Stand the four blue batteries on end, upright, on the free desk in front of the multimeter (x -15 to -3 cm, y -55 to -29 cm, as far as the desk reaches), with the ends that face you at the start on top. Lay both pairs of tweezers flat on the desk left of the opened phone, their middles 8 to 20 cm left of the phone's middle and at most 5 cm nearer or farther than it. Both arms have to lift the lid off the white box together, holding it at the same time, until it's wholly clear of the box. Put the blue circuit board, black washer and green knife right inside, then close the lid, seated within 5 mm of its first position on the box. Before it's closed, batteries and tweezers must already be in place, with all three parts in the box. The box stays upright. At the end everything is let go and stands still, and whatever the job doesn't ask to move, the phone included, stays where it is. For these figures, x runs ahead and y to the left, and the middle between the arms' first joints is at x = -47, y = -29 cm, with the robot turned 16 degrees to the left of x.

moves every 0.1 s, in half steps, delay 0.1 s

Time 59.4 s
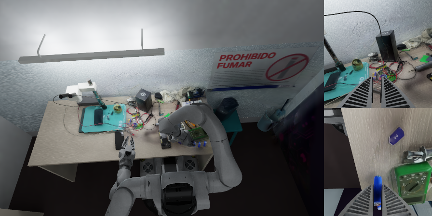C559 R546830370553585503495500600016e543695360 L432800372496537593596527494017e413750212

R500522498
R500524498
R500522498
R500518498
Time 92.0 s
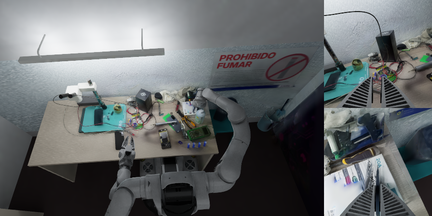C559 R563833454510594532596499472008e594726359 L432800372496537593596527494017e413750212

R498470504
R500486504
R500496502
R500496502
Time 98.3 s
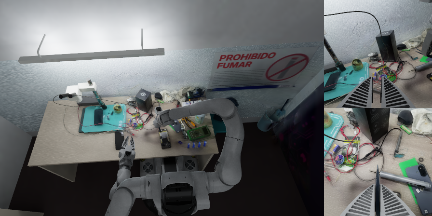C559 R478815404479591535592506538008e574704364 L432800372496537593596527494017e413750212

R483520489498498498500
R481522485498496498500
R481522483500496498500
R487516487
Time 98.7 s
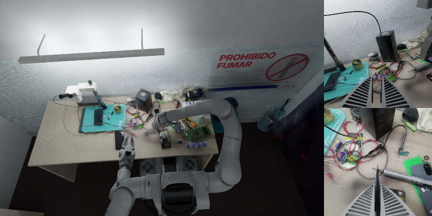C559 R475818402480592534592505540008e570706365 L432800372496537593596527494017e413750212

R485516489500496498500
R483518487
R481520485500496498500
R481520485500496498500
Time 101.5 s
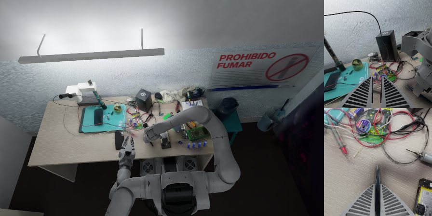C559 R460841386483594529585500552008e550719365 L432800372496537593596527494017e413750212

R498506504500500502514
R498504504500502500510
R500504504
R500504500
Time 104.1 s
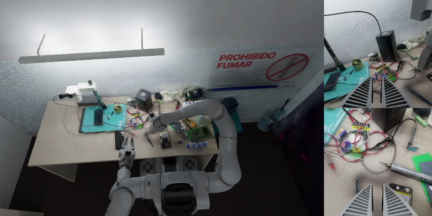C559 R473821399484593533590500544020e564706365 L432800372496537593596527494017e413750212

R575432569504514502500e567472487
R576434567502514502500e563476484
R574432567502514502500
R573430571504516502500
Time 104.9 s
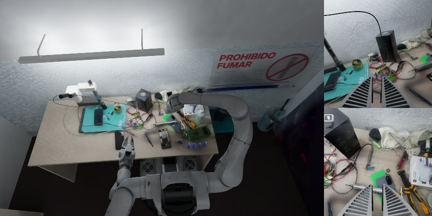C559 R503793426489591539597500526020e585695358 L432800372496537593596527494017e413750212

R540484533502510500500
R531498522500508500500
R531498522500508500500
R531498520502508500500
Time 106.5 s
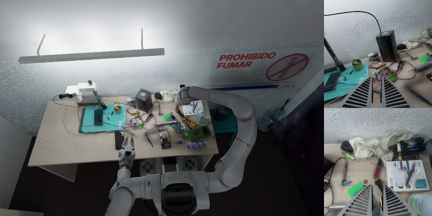C559 R522796438497591542600501506020e591695356 L432800372496537593596527494017e413750212

R525520514500508498500
R527522514500510500500
R527522516502510500500
R519516513502506500500
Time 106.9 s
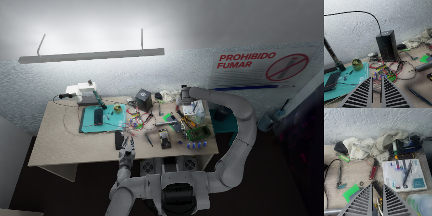C559 R526799440499591542600501500020e592697357 L432800372496537593596527494017e413750212

R521516511500506500500
R525520514500508500500
R527524516500510500500
R527522516502510500500
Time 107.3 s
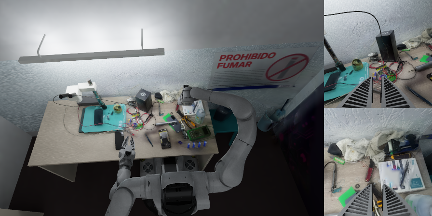C559 R529801442501591542600501497020e592699357 L432800372496537593596527494017e413750212

R519516511502508498500
R521516511500506498500
R523520514500508498500
R527524514500508500500
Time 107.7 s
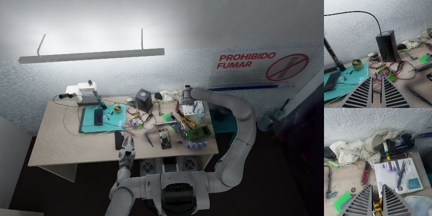C559 R532804444503590543600500492020e593700357 L432800372496537593596527494017e413750212

R527524514500510500500
R519516511500508500500
R519516511500506500500
R525520512500508498500
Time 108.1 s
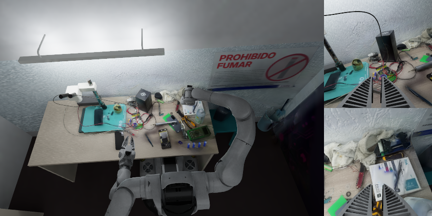C559 R536807446505590542599500487020e593702358 L432800372496537593596527494017e413750212

R527524514502510498500
R527524514502510500500
R519518509500506500500
R521516511500506500500
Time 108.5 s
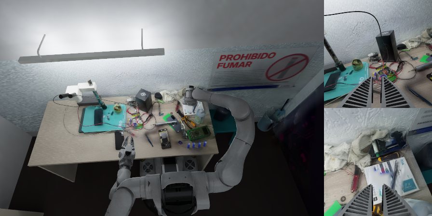C559 R540810448507590543598500482020e593704358 L432800372496537593596527494017e413750212

R523518514500508500500
R525524514500510500500e504528502
R525524514502510500500e504528502
R521518509502506498500
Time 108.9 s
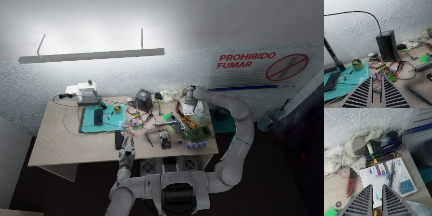C559 R543812450509590542597501478020e593707358 L432800372496537593596527494017e413750212

R523516512500506498500
R527518514500508498500
R529524512500510498500
R527524512500510500500
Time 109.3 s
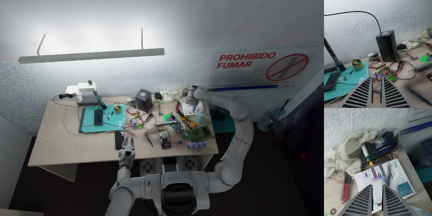C559 R547815452511590542596500473020e593709359 L432800372496537593596527494017e413750212

R522518507500506500500
R520518507500506500500
R523520512500508500500
R525522514502510500500e502528502
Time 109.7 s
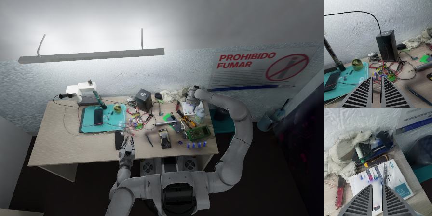C559 R551818454514590541595500468020e593712359 L432800372496537593596527494017e413750212

R521522511502508500500e502528502
R521518509500506498500
R519516509
R512516507500504498500
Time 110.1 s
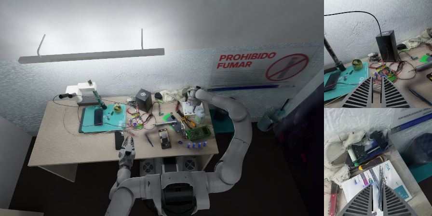C559 R555821456516590541593500464020e593716359 L432800372496537593596527494017e413750212

R510520505
R510518507
R510516507502502500500
R510514507
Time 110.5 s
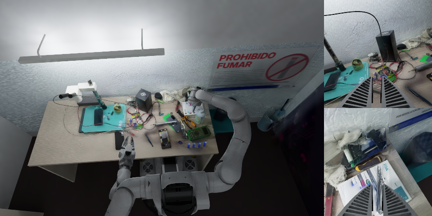C559 R556824456516590540593500463020e593717360 L432800372496537593596527494017e413750212

R510514507502502500500
R510512505
R510510505e502518498
R510512505e502518498
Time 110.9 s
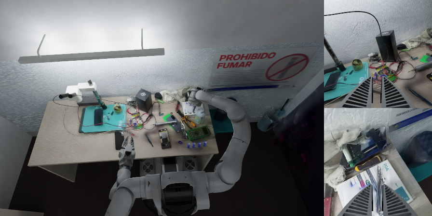C559 R556825457516590541593500463020e593718360 L432800372496537593596527494017e413750212

R510514501
R510512501
R508510503
R508510505
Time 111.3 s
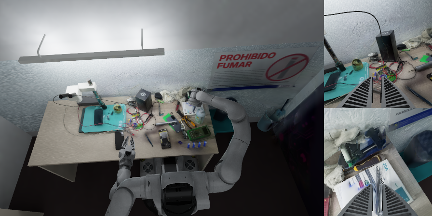C559 R557826456516590541593500462020e593720360 L432800372496537593596527494017e413750212

R508510505
R508510505
R506510504
R508510505
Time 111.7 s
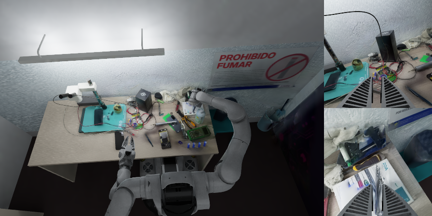C559 R557828456516590540593500462020e594721360 L432800372496537593596527494017e413750212

R508510505
R506510502
R506510504
R506510504
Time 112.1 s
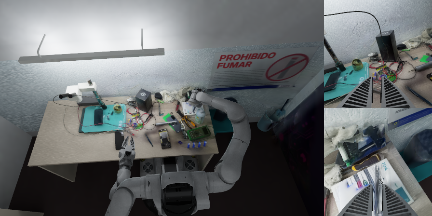C559 R557829456516590541593500462020e594721360 L432800372496537593596527494017e413750212

R506510502
R506508502
R506506504
R506506504
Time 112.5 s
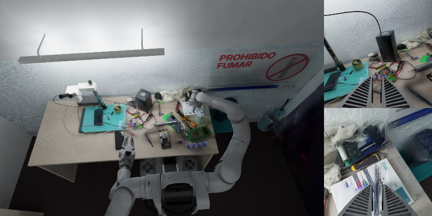C559 R557829456516590541593500462020e593722360 L432800372496537593596527494017e413750212

R506504502
R502502502
hold
hold
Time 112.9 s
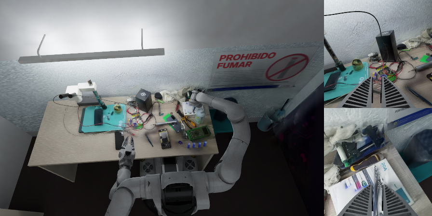C559 R558830457516590541593500462020e594722360 L432800372496537593596527494017e413750212

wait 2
R500510500500496500500
R500520502500490500500
R500518498498492500500
R500516496
R500518496
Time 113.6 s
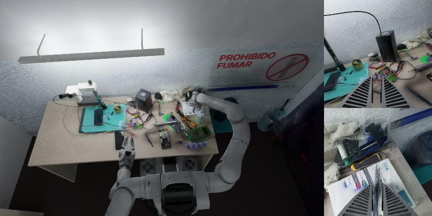C559 R558833457515590542594500466020e594723359 L432800372496537593596527494017e413750212

R498514496
R500508498
R500506500
R500506500
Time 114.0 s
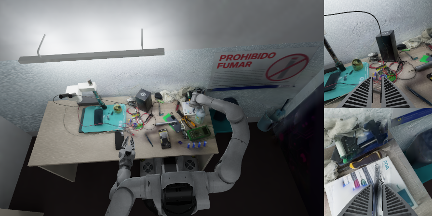C559 R558835457515590541594500466020e593724360 L432800372496537593596527494017e413750212

R500504500
R500502500500500500495
R500500500500500500495
R500500500500500500492
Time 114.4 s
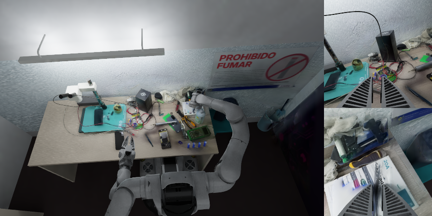C559 R558836457515590541594500466017e593724360 L432800372496537593596527494017e413750212

R500500500500500500494
R500500500500500500495
hold
hold
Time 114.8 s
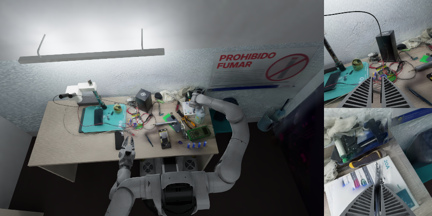C559 R558836457515590541594500466010e593724360 L432800372496537593596527494017e413750212

hold
R498486500
R498470500
R496458500
R494458498
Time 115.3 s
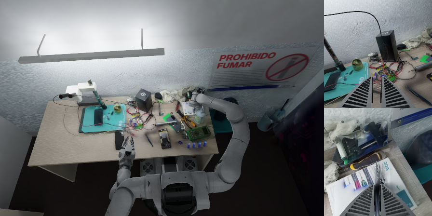C559 R558832457515590542594500466010e594723359 L432800372496537593596527494017e413750212

R492472499e506496498
R494486500e504504498
R500500494
R502502494
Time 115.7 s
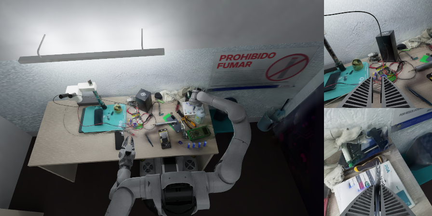C559 R557828458515590542594500466010e594722359 L432800372496537593596527494017e413750212

hold
R498500496
hold
hold
hold
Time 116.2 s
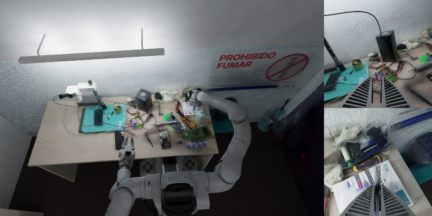C559 R557828457515590541594500466010e595721359 L432800372496537593596527494017e413750212

hold
R483486489500494500500
R467472478500486500500
R444446464502474500500
R431430453502466502500
R427426447502464502500
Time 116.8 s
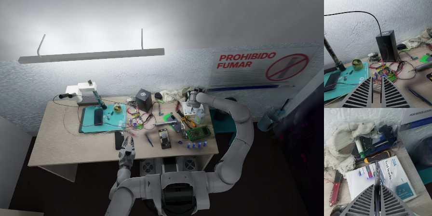C559 R548822451509590543598500479010e597717357 L432800372496537593596527494017e413750212

R425426447502464502500
R421426447502464502500
R419422448502464502500
R419422448502462502500
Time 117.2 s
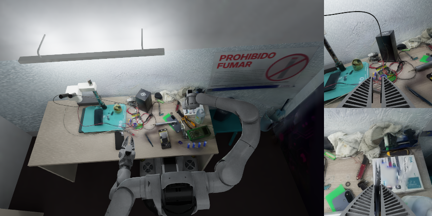C559 R533809439497590544600501504010e601708354 L432800372496537593596527494017e413750212

R421426447504462502500e499446488
R442452462502476502500e495456492
R465476478502488500500
R473492480500492500500
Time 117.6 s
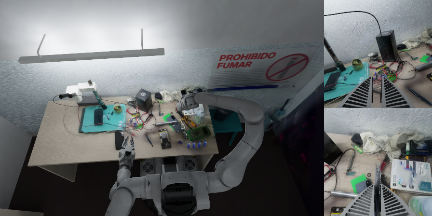C559 R520797430487589543597501526010e601700352 L432800372496537593596527494017e413750212

R473496480500492500500
R473494482500492502500
R471492482500490502500
R481494489500494500500e490478499
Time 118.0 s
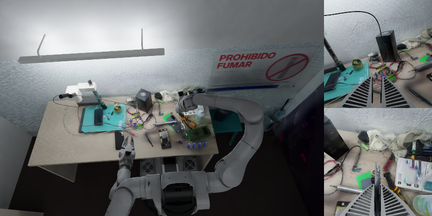C559 R516797426485589542595502530010e600698353 L432800372496537593596527494017e413750212

R481500489e488478501
R477504488502498500500
R475510484500496502500
R479514485
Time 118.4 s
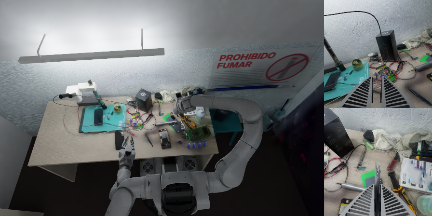C559 R512797424484589542594501533010e598696353 L432800372496537593596527494017e413750212

R481512489500498502500
R479512489500498500500
R479514487500498500500e484490505
R477518484500498500500e484490505
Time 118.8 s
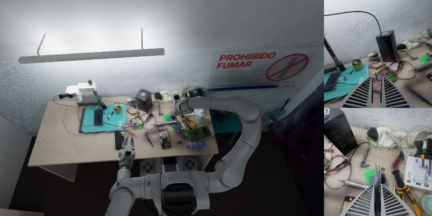C559 R508800421483589542594501535010e596697354 L432800372496537593596527494017e413750212

R477516484
R483510489500498502500
R485514487
R481516487
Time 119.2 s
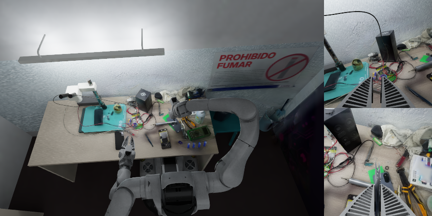C559 R505803418482589541593501536010e594696355 L432800372496537593596527494017e413750212

R479518485500498500500
R479518485
R485512491
R483512491500498500500e484492505
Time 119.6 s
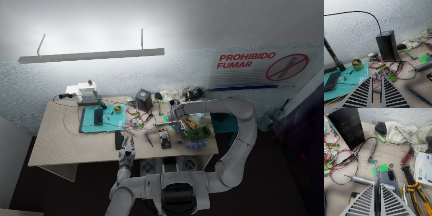C559 R502806415482590541593501538010e591697357 L432800372496537593596527494017e413750212

R481514491e480490505
R479516487500498500500
R477516484
R485514487
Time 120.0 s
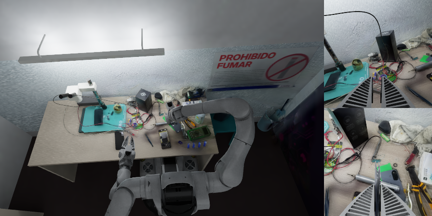C559 R498808413482589541592501539010e589697358 L432800372496537593596527494017e413750212

R485514487500498500500
R481514487
R479516485
R479516485500498500500
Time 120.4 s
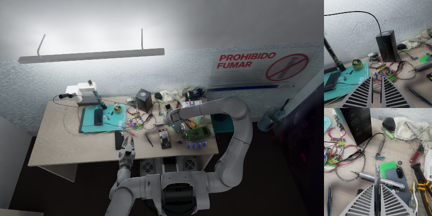C559 R495811410482589541592501540010e586698359 L432800372496537593596527494017e413750212

R485512489
R483512491
R481514489500498502500e480496505
R477518484e478496506
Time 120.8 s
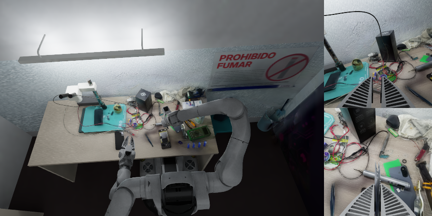C559 R492814408481590540591501542010e583699360 L432800372496537593596527494017e413750212

R479516487
R485512489500500500500
R485514487
R481514487500498500500
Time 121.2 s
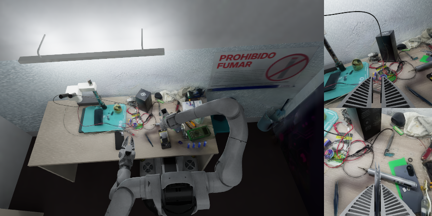C559 R489817406480589540590500543010e580699362 L432800372496537593596527494017e413750212

R479518483
R479518485
R485512491500498500500
R485512489
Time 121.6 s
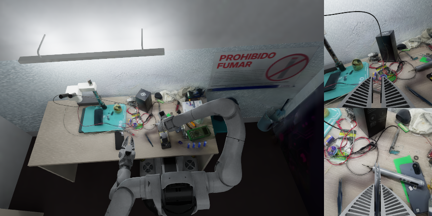C559 R485820402480590540590500544010e576701363 L432800372496537593596527494017e413750212

R481514489e478498504
R477516488500498500500e474500504
R479518489
R486512493
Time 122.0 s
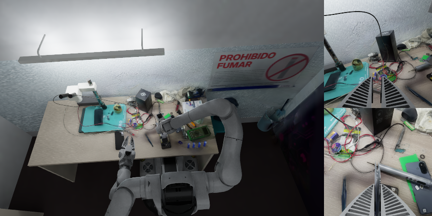C559 R482823400480590539589500546010e573702364 L432800372496537593596527494017e413750212

R485512489500500502500
R481514489
R479518485500498500500
R479518487
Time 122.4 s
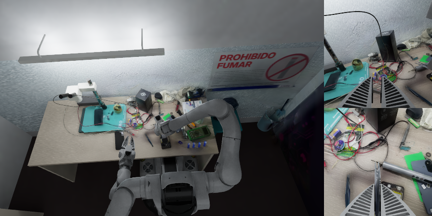C559 R479826397479590539589500547009e570704364 L432800372496537593596527494017e413750212

R484510495
R482510495502498500500
R480512493e476500500
R479516489e474502502
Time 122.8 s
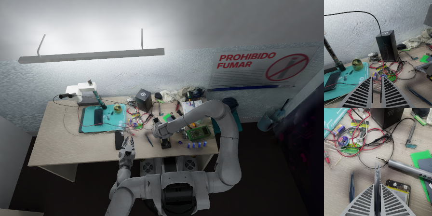C559 R475829394479590539587500549009e566706365 L432800372496537593596527494017e413750212

R481518487500498502500
R487514491
R486514493
R482518493
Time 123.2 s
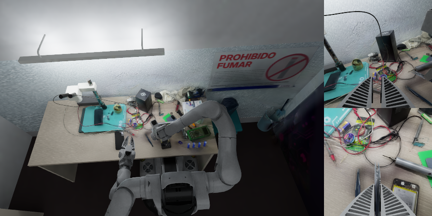C559 R472831392478590538587500550009e562707365 L432800372496537593596527494017e413750212

R481520491500500500500
R482518493
R486520495
R492524499500500500500
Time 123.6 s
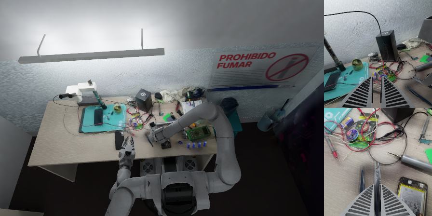C559 R469835389478590538587500550009e559710366 L432800372496537593596527494017e413750212

R496522502
R500522502
R500522502e488504499
R500520504e488502499
